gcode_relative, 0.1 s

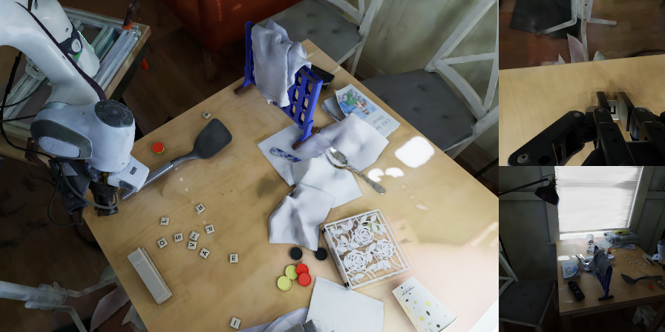R 283 -384 15, -30 -35 -89, -76 65 0, 18. Camera 738 -534 820, -14 43 -89, 95 30 0

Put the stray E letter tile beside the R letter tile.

G91 G1 X2.4 Y2.5 Z8.4 A0.0 B0.1 C0.0 S0.4
